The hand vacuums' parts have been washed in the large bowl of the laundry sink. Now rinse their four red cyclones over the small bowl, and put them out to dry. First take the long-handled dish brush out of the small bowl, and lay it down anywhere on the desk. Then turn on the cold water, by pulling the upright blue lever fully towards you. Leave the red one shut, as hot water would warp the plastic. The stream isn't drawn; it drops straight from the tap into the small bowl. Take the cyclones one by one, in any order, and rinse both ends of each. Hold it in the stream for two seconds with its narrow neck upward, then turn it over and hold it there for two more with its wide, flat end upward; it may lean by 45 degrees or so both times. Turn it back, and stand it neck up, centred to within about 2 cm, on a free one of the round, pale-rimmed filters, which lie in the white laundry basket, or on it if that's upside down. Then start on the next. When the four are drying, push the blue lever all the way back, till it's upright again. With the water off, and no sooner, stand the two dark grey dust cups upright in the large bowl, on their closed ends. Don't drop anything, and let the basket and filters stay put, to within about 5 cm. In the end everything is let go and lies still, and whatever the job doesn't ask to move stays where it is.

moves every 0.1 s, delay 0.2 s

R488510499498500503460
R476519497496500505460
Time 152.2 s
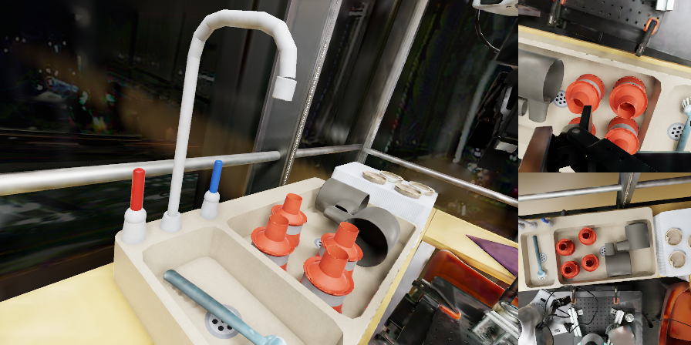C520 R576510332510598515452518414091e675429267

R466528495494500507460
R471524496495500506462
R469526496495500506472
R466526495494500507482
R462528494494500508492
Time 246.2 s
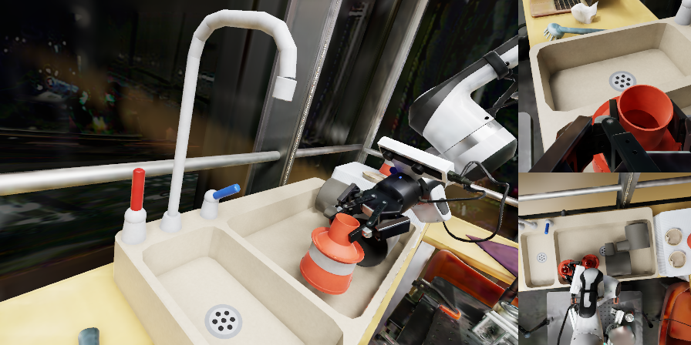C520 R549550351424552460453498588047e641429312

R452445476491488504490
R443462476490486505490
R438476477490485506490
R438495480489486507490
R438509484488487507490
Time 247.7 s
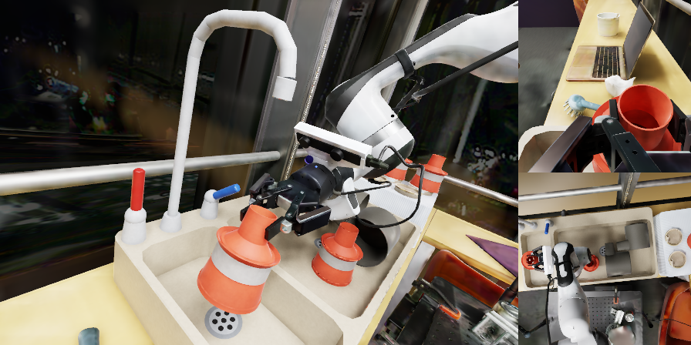C520 R507549329435527429426500568047e620445330

R496490506
R499496504
R501500502
R501502501
R501502500
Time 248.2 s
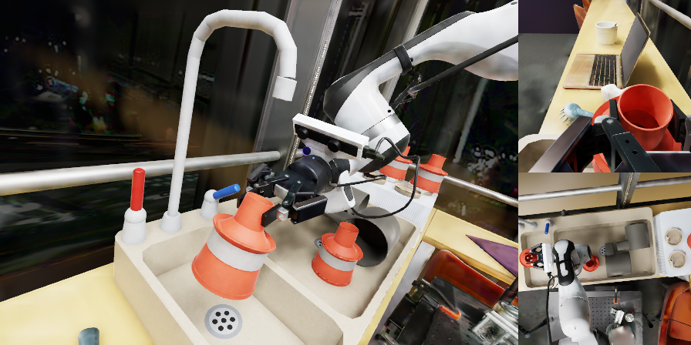C520 R505545331435524428426499567047e620446331

hold
hold
hold
hold
hold
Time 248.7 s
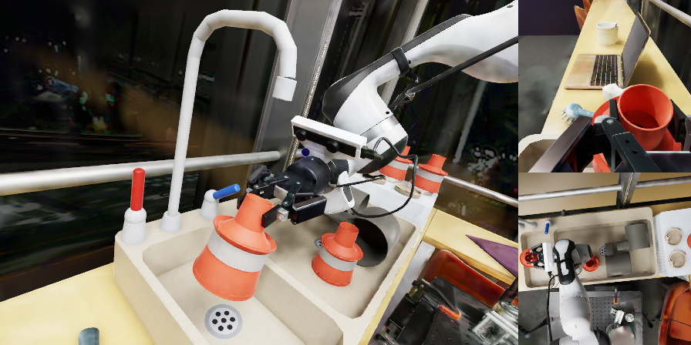C520 R505545331435524428426501567047e620446331

hold
hold
hold
hold
hold
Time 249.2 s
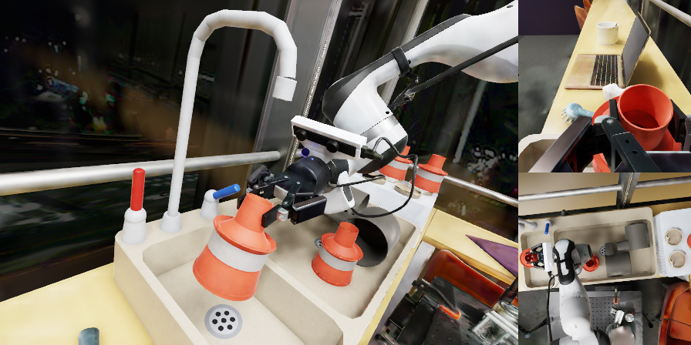C520 R505545331435524428426501567047e620446331

hold
hold
hold
hold
hold
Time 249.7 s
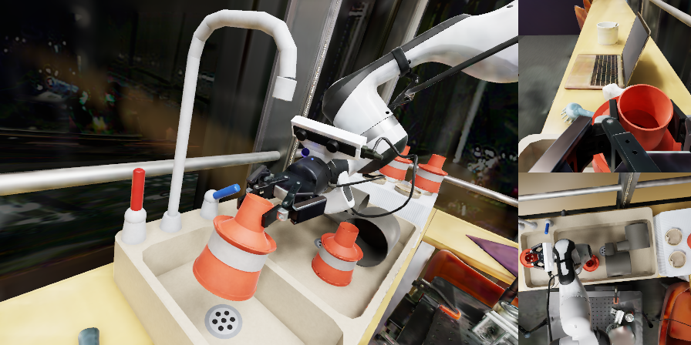C520 R505545331435524428426501567047e620446331

hold
hold
hold
hold
hold
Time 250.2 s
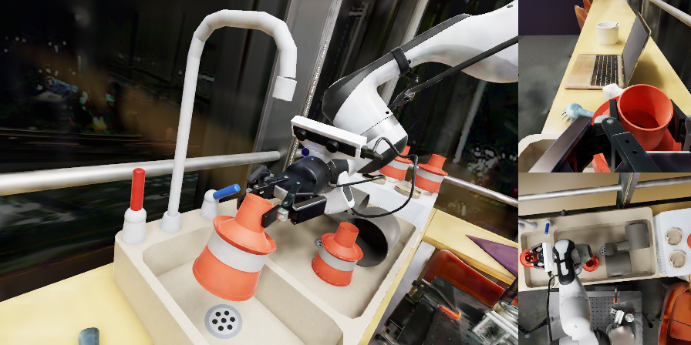C520 R505545331435524428426501567047e620446331

hold
hold
hold
hold
R503500498512497515490
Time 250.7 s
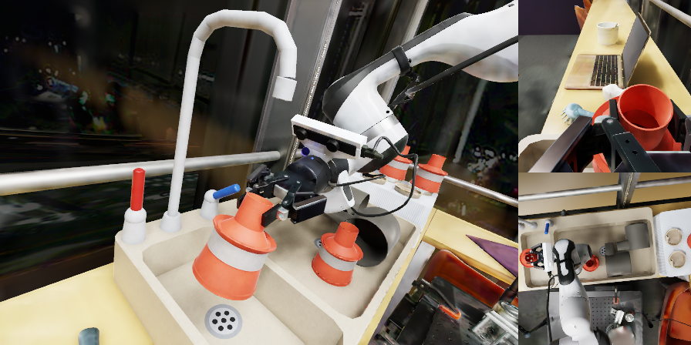C520 R505545331435524428426500567047e620446331

R505499497524493531490
R507498496533491543490
R509497496536491550490
R509495496536491553490
R509493497537491555490
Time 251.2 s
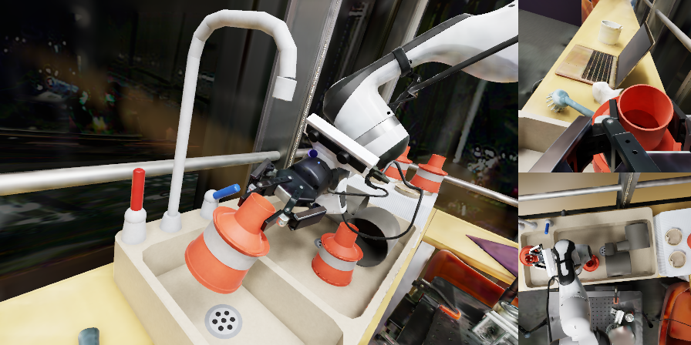C520 R506545330435523428426459554047e621446331

R508492498538491555490
R506492498538492556490
R503493500538493556490
R502494501538494556490
R500495504538496557490
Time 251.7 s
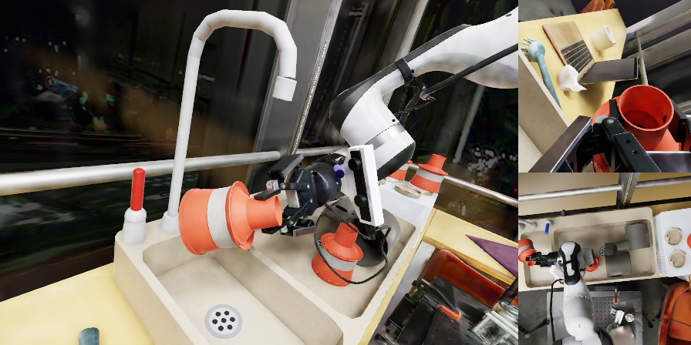C520 R510544329433516427463408514047e622446333

R499496505538497557490
R498496508538498558490
R497496509538499558490
R496496511538499558490
R494495513538500559490
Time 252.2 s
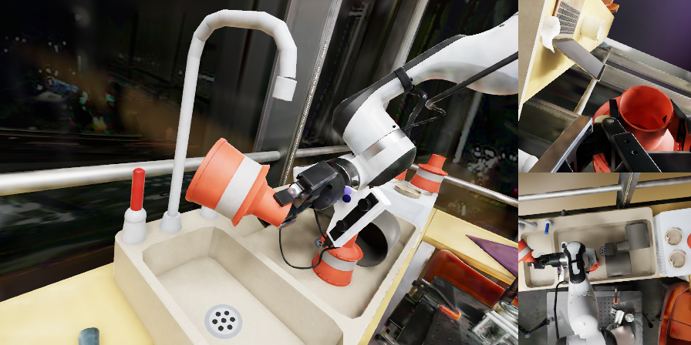C520 R512542330432508427527411465047e623447335

R492495514538500559490
R492495515538500559490
R492497512526500543490
R493498509515500528490
R494499506507500516490
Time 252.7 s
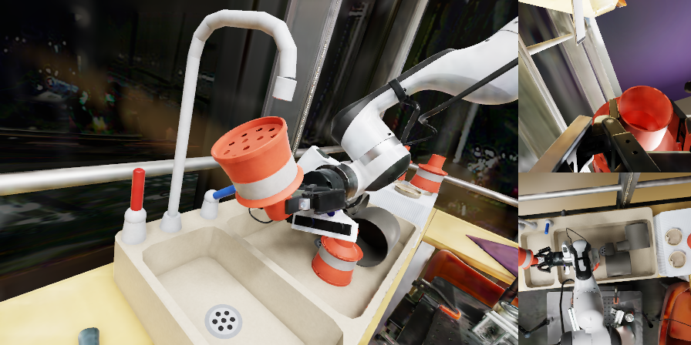C520 R513541333432499426570471435047e624451340

R494499504503500511490
R495498503502500508490
R495498503501500507490
R496499503500500505490
R498501503499500504490
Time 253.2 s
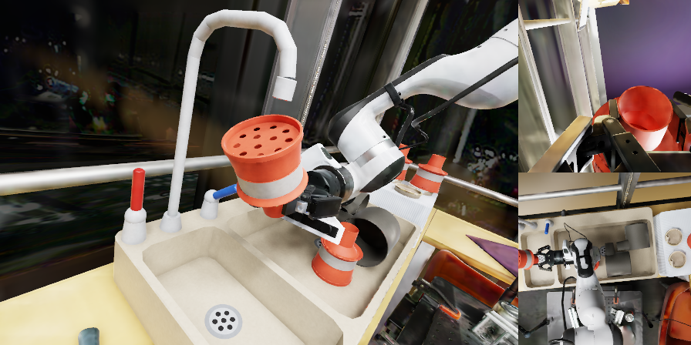C520 R512541334433496426574488434047e624453342

R499501502
hold
hold
hold
R500499498
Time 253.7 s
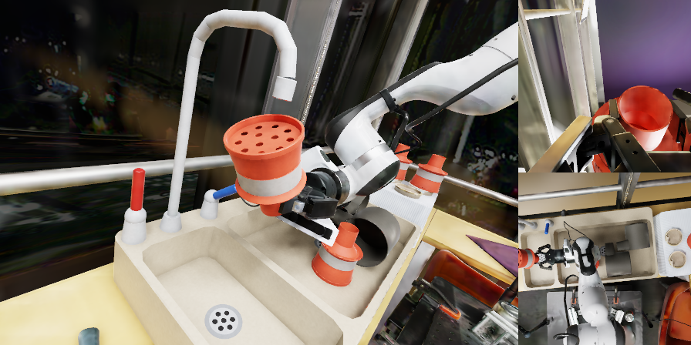C520 R511541335433493426574491434047e624456345

hold
hold
hold
hold
hold
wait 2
